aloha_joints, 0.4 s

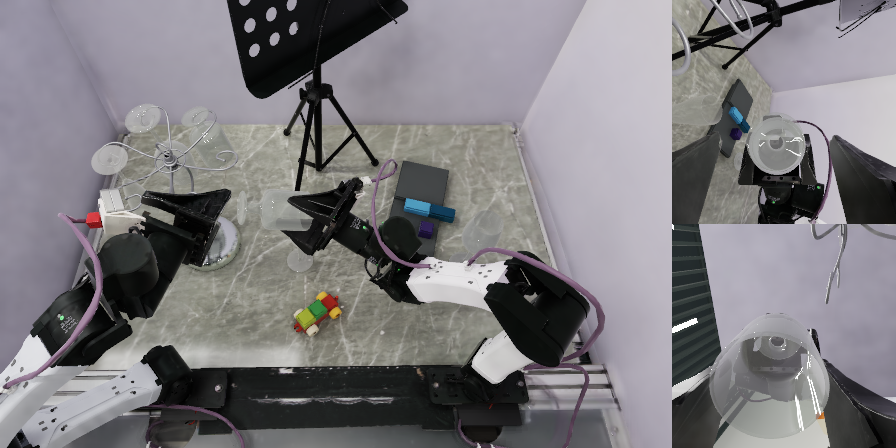R joints 48 88 38 68 -13 107, 230 62 335, 45 84 31, -3 37 -93, 67. L joints -48 34 56 -34 -34 -76, 199 180 381, 96 -22 -15, 6 -36 93, 89. Camera -180 5 966, 52 -3 -85, -2 -100 2
[-0.841, 0.595, 0.977, -0.585, -0.592, -1.334, 0.99, 0.835, 1.537, 0.661, 1.181, -0.227, 1.875, 0.74]

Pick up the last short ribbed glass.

[-0.846, 0.594, 0.983, -0.586, -0.596, -1.334, 1.00, 0.836, 1.550, 0.664, 1.178, -0.219, 1.874, 0.54]
